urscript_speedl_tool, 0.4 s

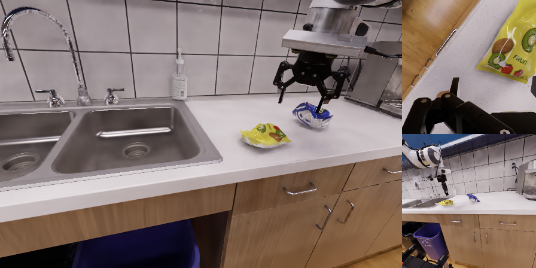R 260 154 486, -2 100 9, -83 -6 55, 87. Camera 469, 2 45 89, 100 -5 0

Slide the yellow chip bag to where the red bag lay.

speedl(in_tool([0.021, 0.076, 0.001, 0.02, 0.03, 0.14]), a=5)
rq_move(0)
